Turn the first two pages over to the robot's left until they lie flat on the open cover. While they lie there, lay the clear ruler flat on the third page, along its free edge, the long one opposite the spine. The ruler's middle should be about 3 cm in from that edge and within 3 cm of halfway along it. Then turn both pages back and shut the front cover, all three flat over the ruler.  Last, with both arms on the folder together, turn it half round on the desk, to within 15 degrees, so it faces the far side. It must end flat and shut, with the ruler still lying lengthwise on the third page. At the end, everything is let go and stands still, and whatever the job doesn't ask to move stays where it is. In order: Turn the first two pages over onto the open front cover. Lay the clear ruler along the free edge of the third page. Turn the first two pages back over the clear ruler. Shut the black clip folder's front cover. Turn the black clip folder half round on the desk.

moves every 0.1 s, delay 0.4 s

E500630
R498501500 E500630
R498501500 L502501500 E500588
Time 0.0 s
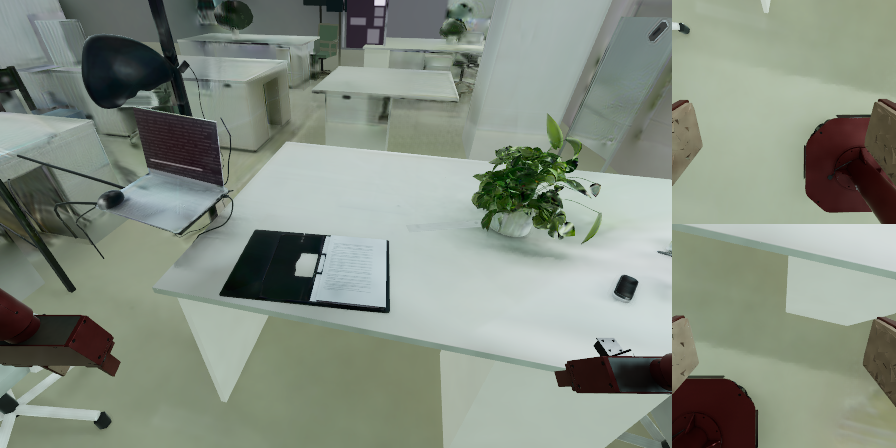C537 R604631319500590544600500499074e624629260 L399627321502598521600499499074e379618276 E500536

E500525
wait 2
B505499500
B510498501
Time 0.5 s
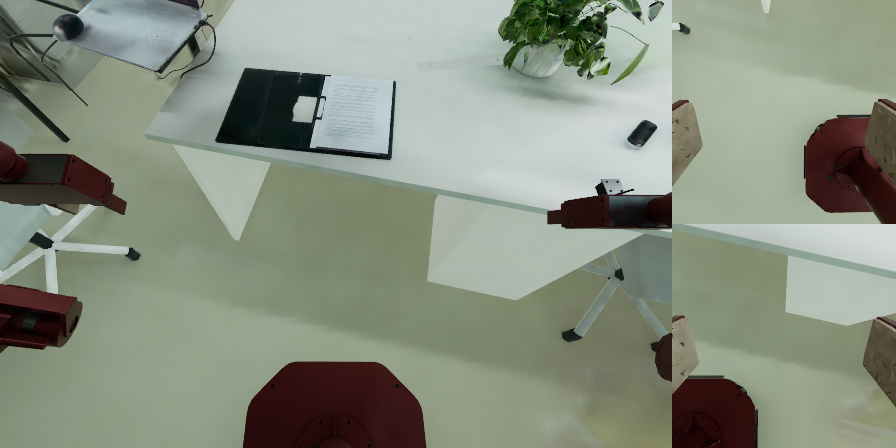C562 R599625318501590544600500498074e618622259 L394621322502598521600499498074e374611277 E500562

B514497502
B518496503
B519496503
B519495503
B519495503
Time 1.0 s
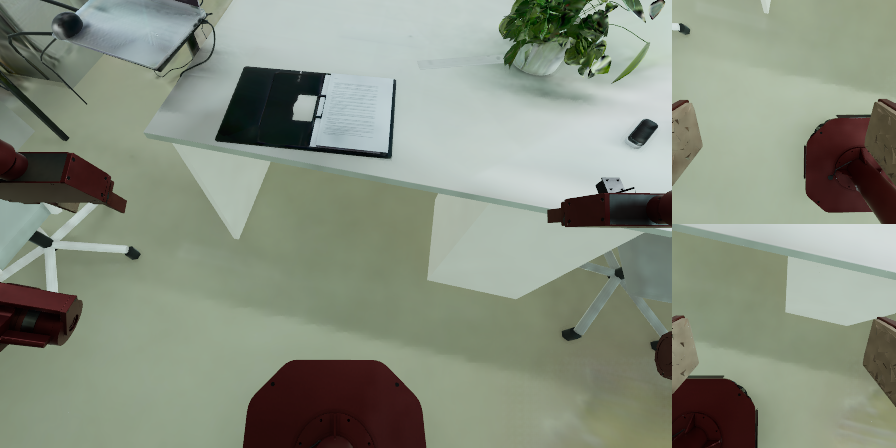C562 R599625318501590544600500498074e618622259 L395621322502598521600499498074e374611277 E500562

B519495503
B518496503
B518496503
B518496503
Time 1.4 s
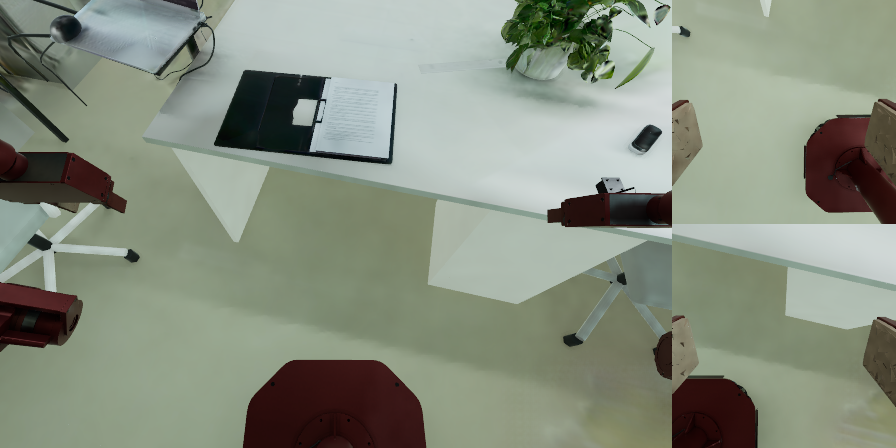C562 R603623317500590544600500500074e622620259 L398619318501598521600499500074e378609272 E500562

B519495503
B519495503
B519495503
B519495504
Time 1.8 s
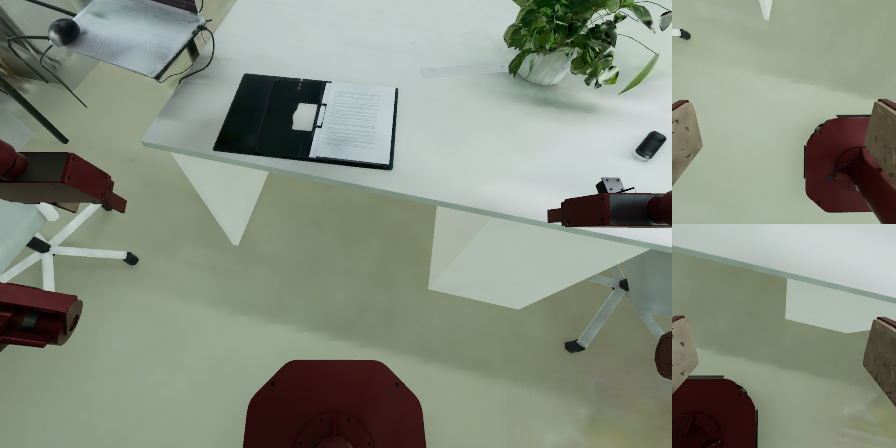C562 R604624317501590544600500498074e623622258 L399620322502598521600499498074e378611276 E500562

B519496504
B519496504
B519496503
B519495503
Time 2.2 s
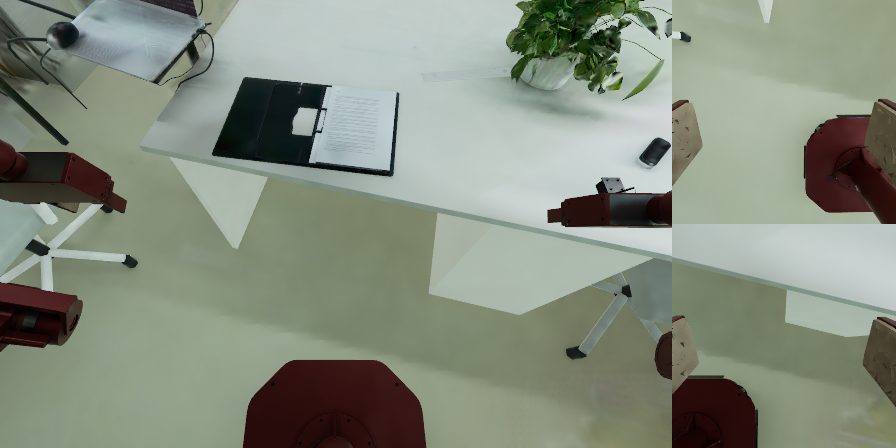C562 R603622323501590544600500499074e622620264 L398619327502598521600499499074e378609281 E500562

B518495503
B518495503
B518495503
B518495503
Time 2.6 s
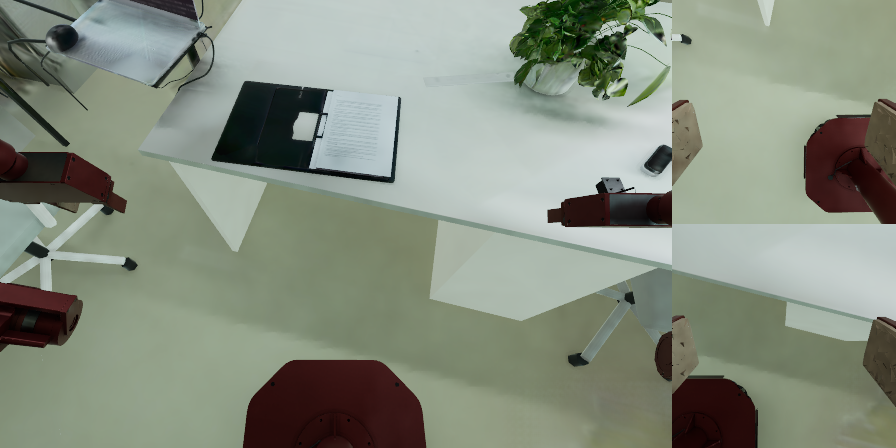C562 R603621321500590544600500500074e623618263 L398617321501598521600499500074e379607275 E500562

B519496504
B519496504
B519496503
B519495503
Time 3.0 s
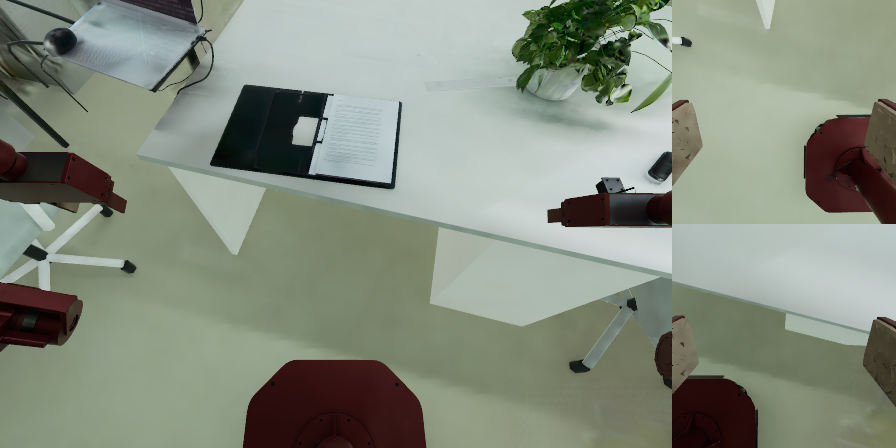C562 R606624320501590544600500498074e625621261 L401620323502598521600499498074e381610278 E500562

B519495503
B518495503
B518495504
B518496504
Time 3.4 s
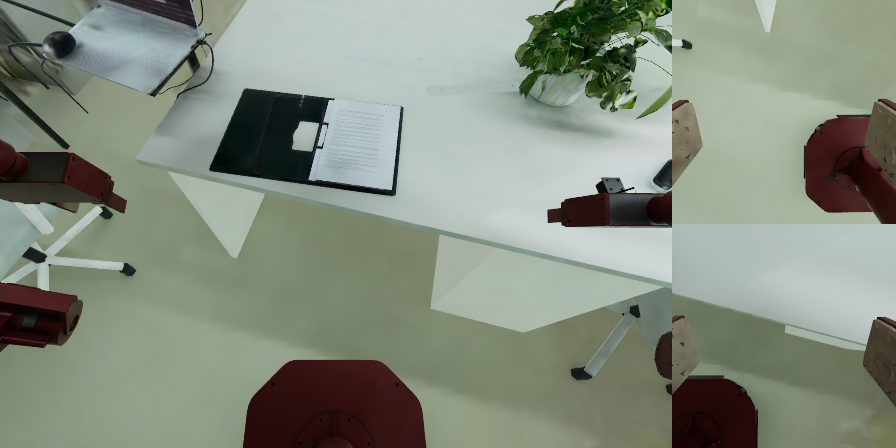C562 R606624317501590544600500499074e625622258 L401621321502598521600499499074e381611275 E500562

B519496503
B519496503
B519495503
B519495504
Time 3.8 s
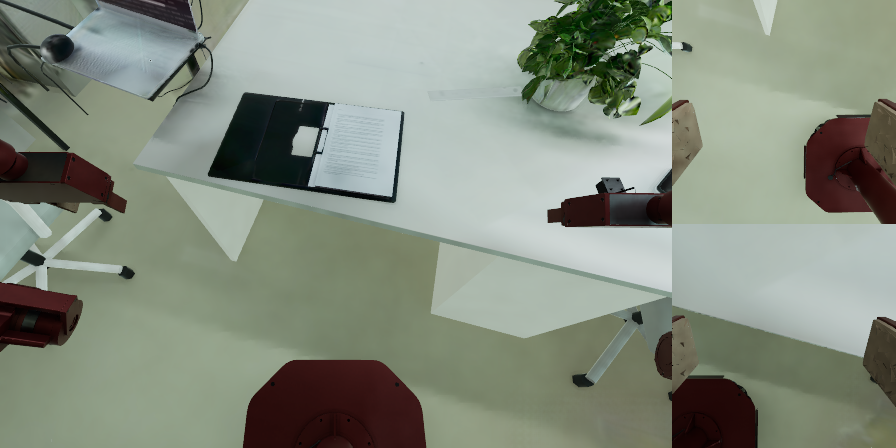C562 R605623320501590544600500498074e624621261 L400619325502598521600499498074e380610279 E500562

B519495504
B519495503
B518495503
B518495503
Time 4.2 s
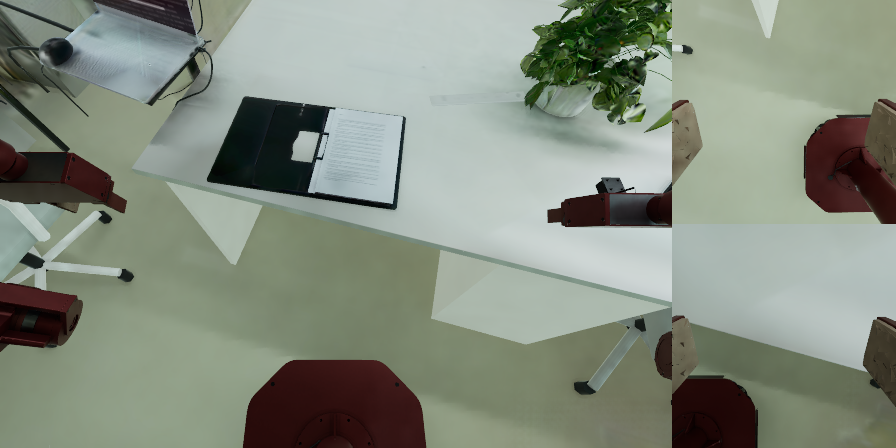C562 R605624323500590544600500500074e624621264 L400620324501598521600499500074e380610278 E500562

B518496503
B519496504
B519496504
B519495503
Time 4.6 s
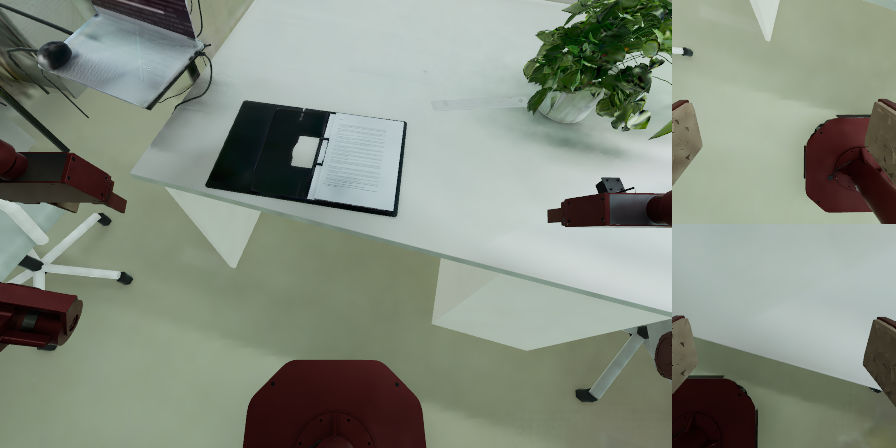C562 R606625319501590544600500499074e625622260 L401621322502598521600499499074e380611276 E500562

B519495503
B518495503
B518495503
B518496503
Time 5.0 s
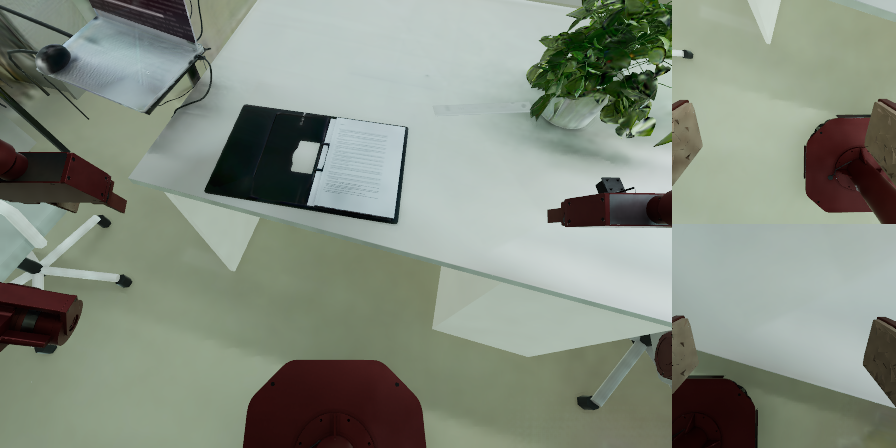C562 R604621319500590544600500499074e624619260 L400617321501598521600499499074e380608275 E500562

B519496504
B519496504
B519495504
B519495503
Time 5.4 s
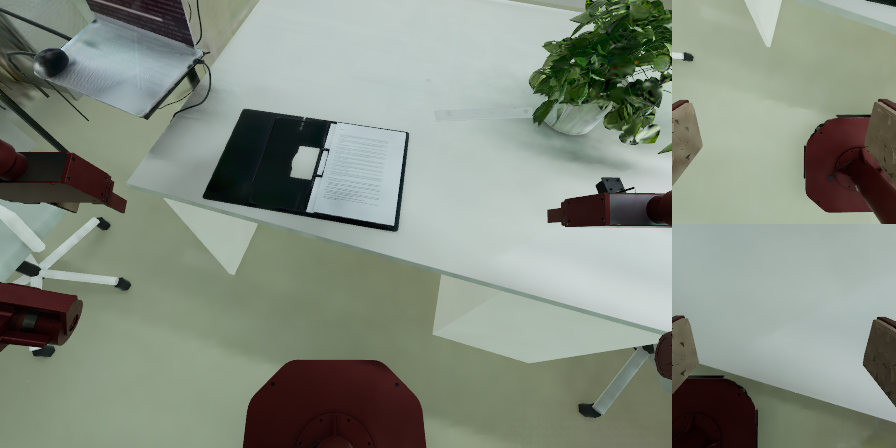C562 R604623318501590544600500499074e623620259 L399619322502598521600499499074e379610276 E500562

B518495503
B518495503
B518495503
B519495503
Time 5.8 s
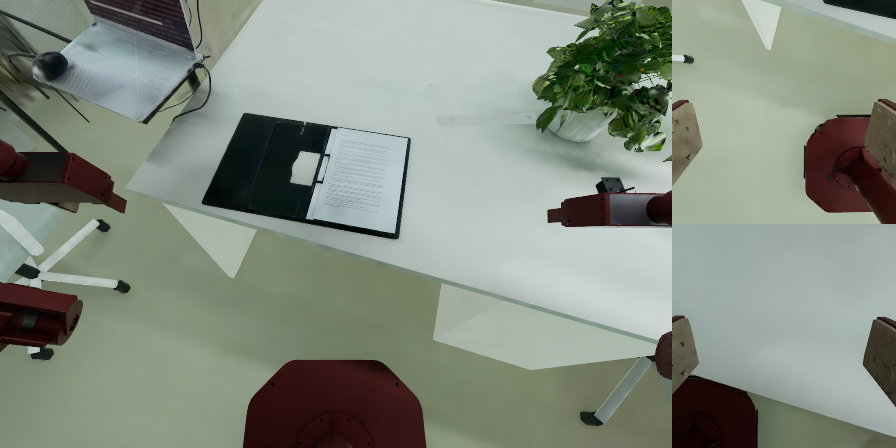C562 R606619320501590544600500499074e625616261 L401615322502598521600499499074e381605277 E500562

B519496503
B519496504
B519496503
B519495503
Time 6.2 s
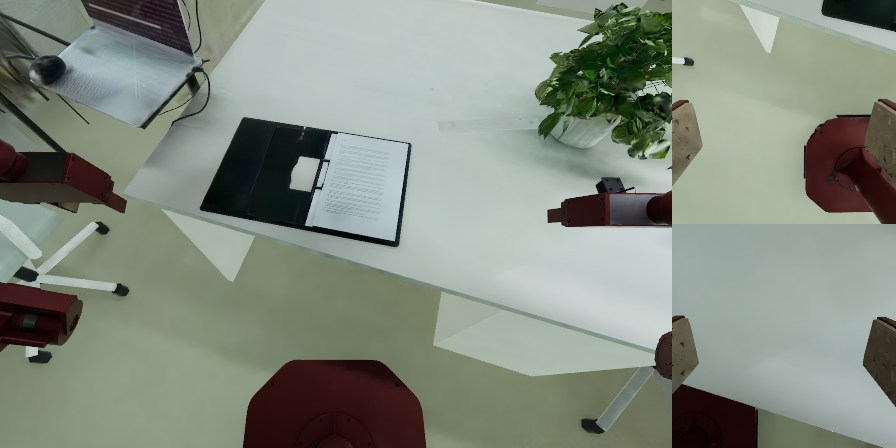C562 R603623319501590544600500499074e622620260 L398619322502598521600499499074e378609276 E500562

B518495504
B518495504
B518495503
B519495503
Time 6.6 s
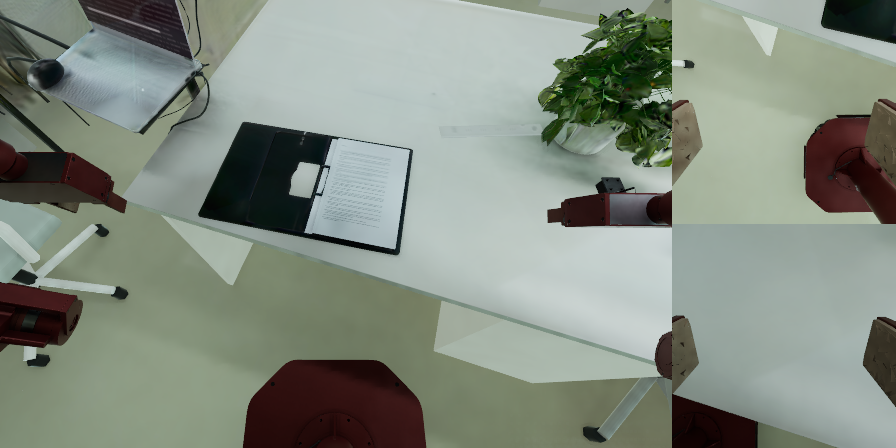C562 R605623318501590544600500498074e624620259 L400619322502598521600499498074e380609277 E500562

B519495503
B519496503
B519496503
B518496503
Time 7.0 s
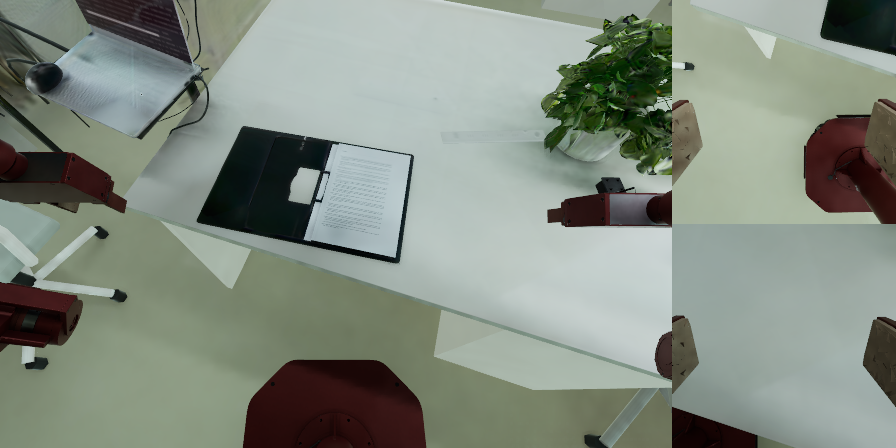C562 R603623318500590544600500499074e623620260 L398619321502598521600499499074e378609275 E500562

B518495504
B518495504
B519495504
B519495503
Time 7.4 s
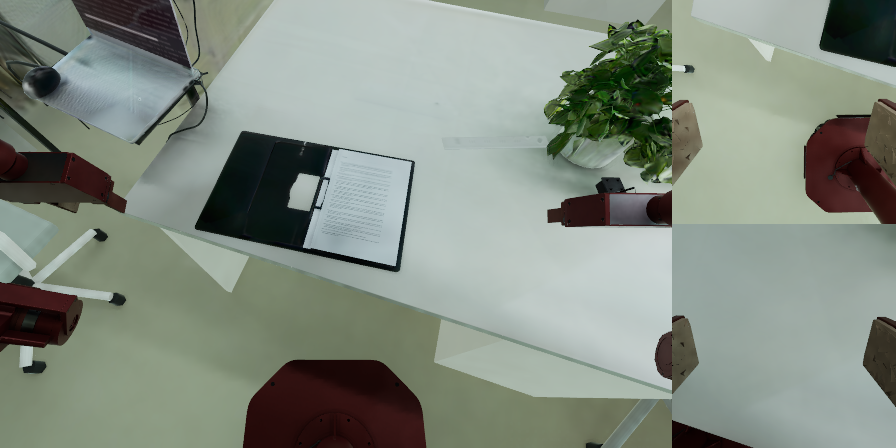C562 R605621321500590544600500499074e624618263 L400617324502598521600499499074e380607278 E500562

B519495503
B519495503
B518496503
B518496504
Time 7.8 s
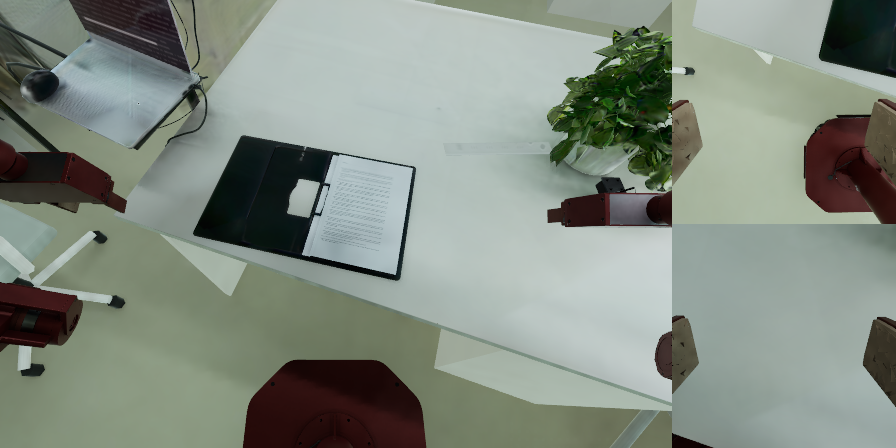C562 R602623319500590544600500500074e622621260 L397620320501598521600499499074e377610275 E500562

B518496503
B518495503
B519495504
B519495504
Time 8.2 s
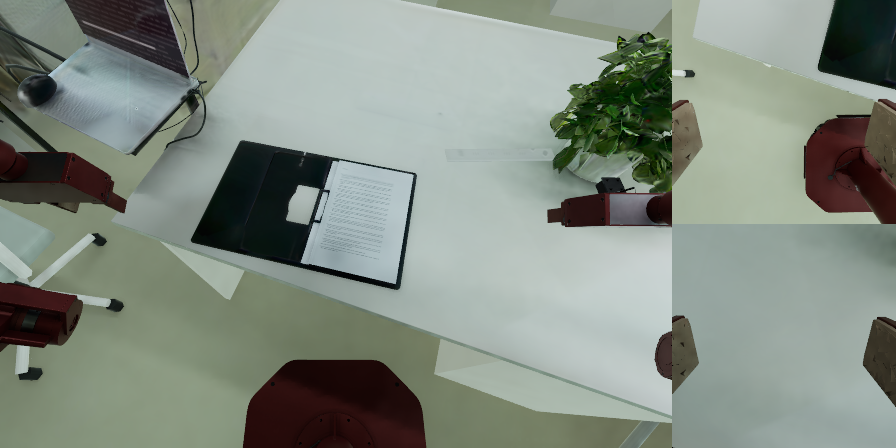C562 R604623319500590544600500499074e624620260 L399619321501598521600499499074e379609275 E500562

B519495503
B519495503
B519495503
B519496503
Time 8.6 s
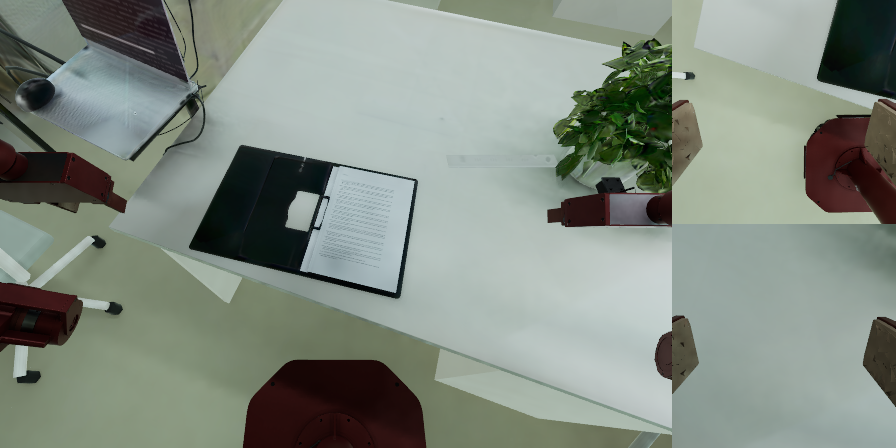C562 R605626322501590544600500499074e624624264 L401623326502598521600499499074e380613280 E500562

B518496504
B518496504
B518495503
B518495503
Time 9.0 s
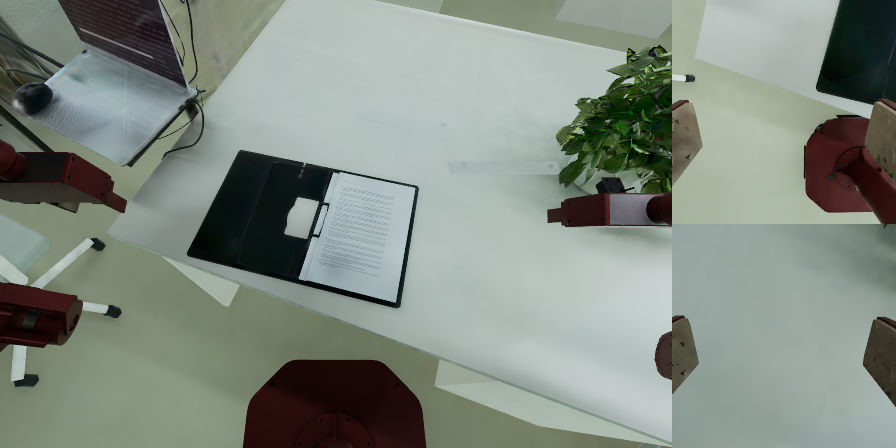C562 R604622319500590544600500499074e623620261 L399619322502598521600499499074e379609276 E500562

B519495503
B519495503
B519495503
B519495504
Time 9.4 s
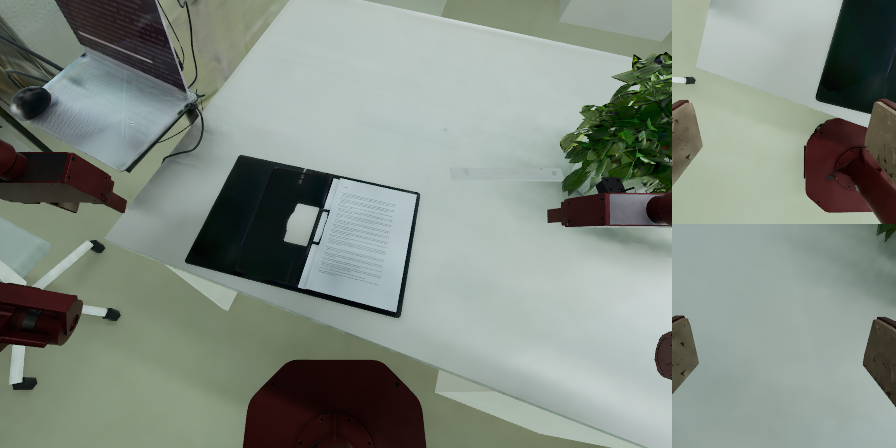C562 R603622317500590544600500499074e623619258 L399618319502598521600499499074e378608273 E500562

B518496504
B518496504
B518496503
B518495503
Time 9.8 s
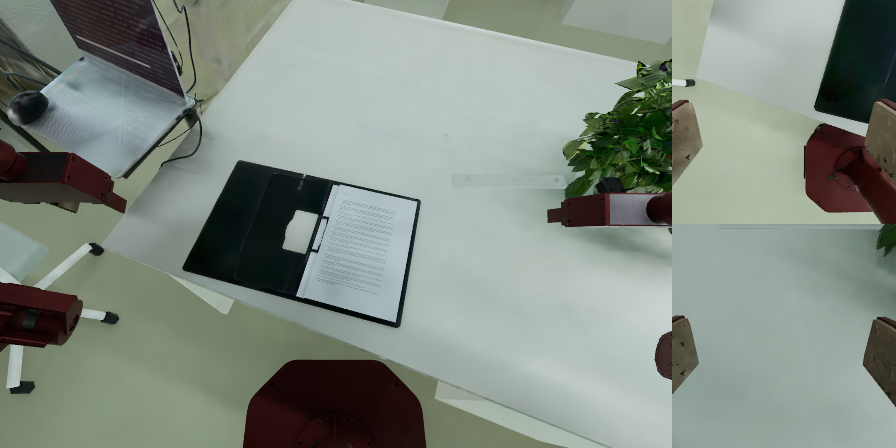C563 R605623317501590544600500499074e624620258 L400619320502598521600499499074e380609275 E500562

B519495503
B519495503
B519495503
B519495503
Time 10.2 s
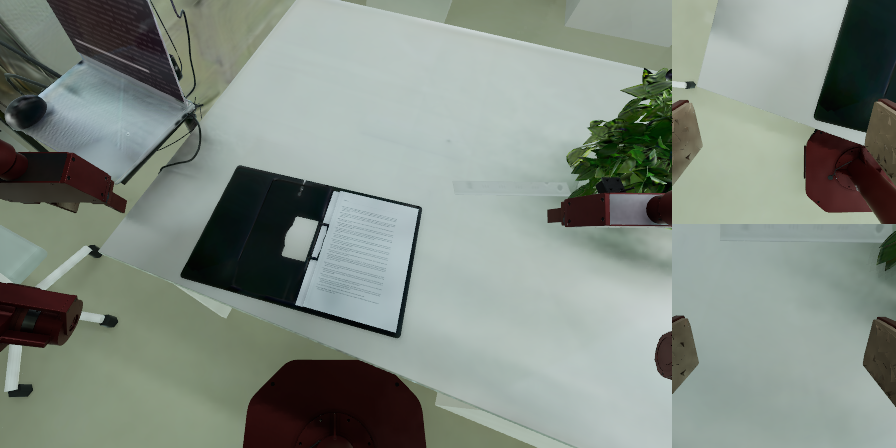C562 R600624320501590544600500499074e619622261 L395620324502598521600499498074e375611278 E500562

B518495504
B518495504
B518496503
B518496503
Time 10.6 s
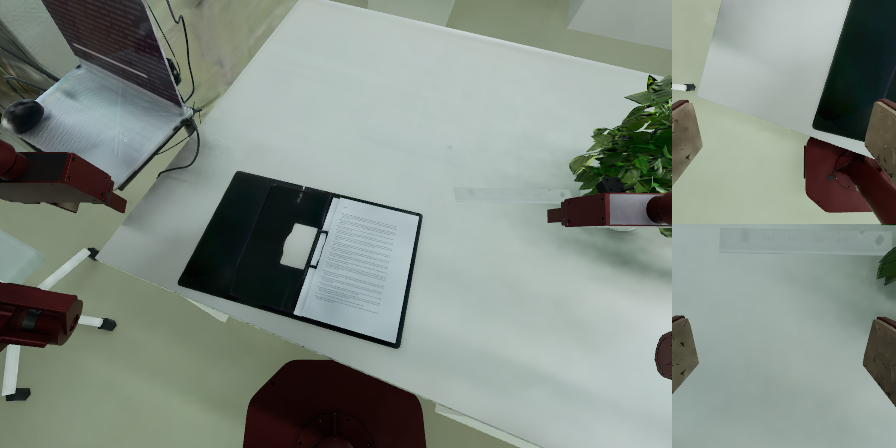C562 R605622320501590544600500499074e624620261 L400619323502598521600499499074e379609277 E500562

B519496503
B519495503
B519495504
B519495504
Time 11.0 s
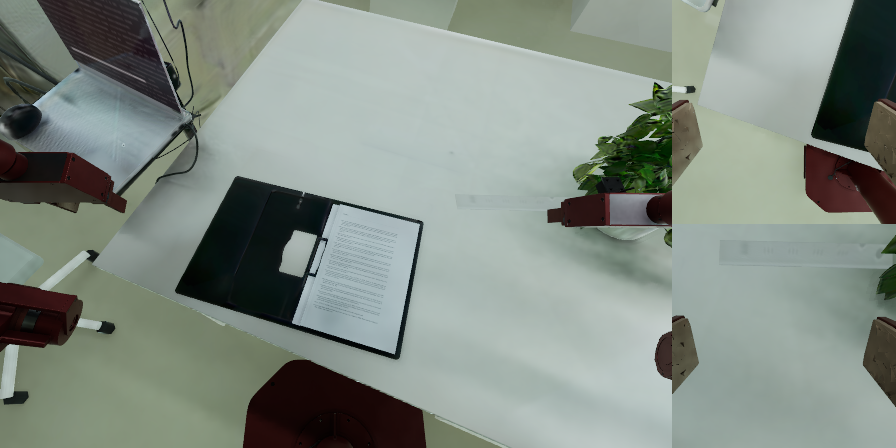C562 R603623320500590544600500499074e623621262 L398619323502598521600499499074e378610277 E500562

B518495503
B518496503
B518496503
B518496503
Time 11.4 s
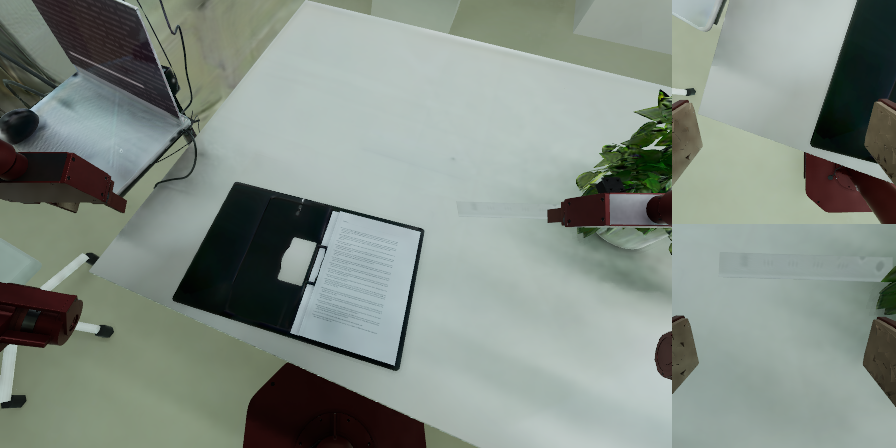C562 R604620321500590544600500499074e623617262 L399616323501598521600499499074e379606277 E500562

B519495503
B514496503
B509497502
hold
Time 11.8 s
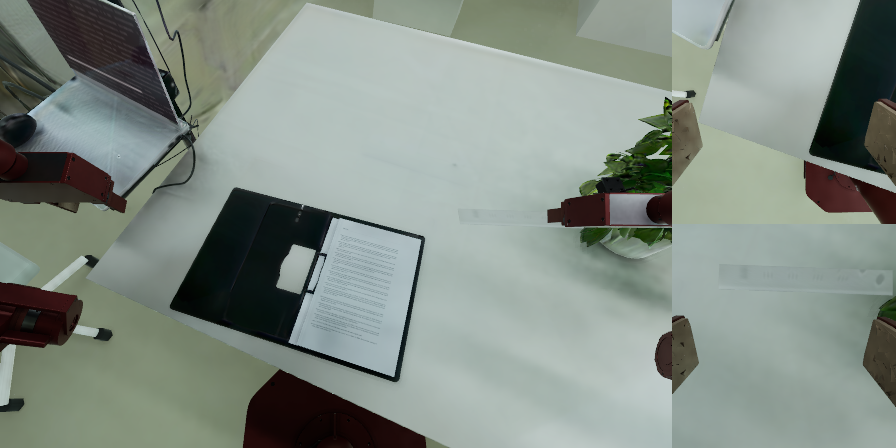C562 R606620323500590544600500499074e626617265 L401616325501598521600499499074e381606279 E500562

hold
hold
hold
R494503497499500504500 L505500498499501499500
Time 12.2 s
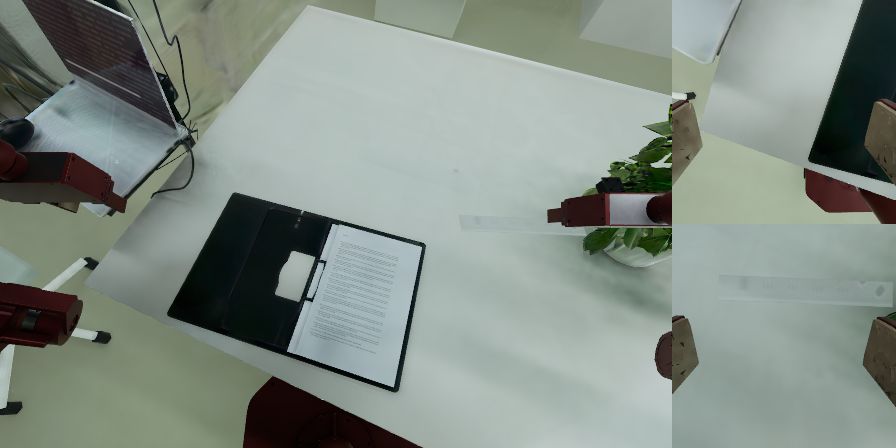C563 R603623317500590544600500500074e623621259 L398620318501598521600499500074e378610272 E500562

R489507494498500507500 L510500496499501498500
R477514488497500515500 L522501492498502495500
R466520484495500523500 L533501489497504492500e507501502
R456527478493500531500e477523456 L545500485495506490500e511501503
R449530474492500536500e471524443 L552500482494507489500
